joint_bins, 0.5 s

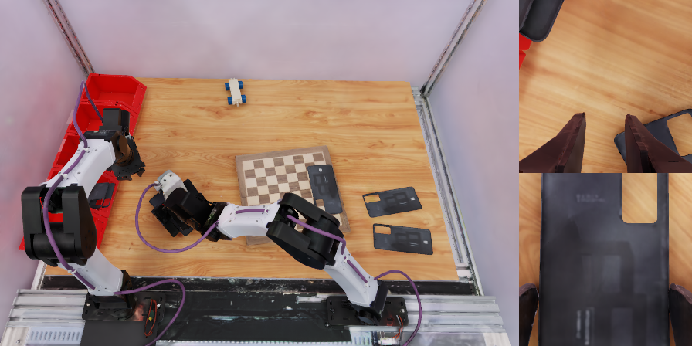R joints 66 128 83 7 14 11, 259 201 19, 52 60 -60, 76 -65 0, 79. L joints 2 95 66 -39 -8 -22, 347 328 78, 36 15 -92, 42 -91 2, 23. Camera -157 -26 992, 49 0 -87, 2 -100 1

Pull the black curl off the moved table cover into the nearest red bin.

129 128 120 148 129 125 192 127 113 100 149 158 193 65
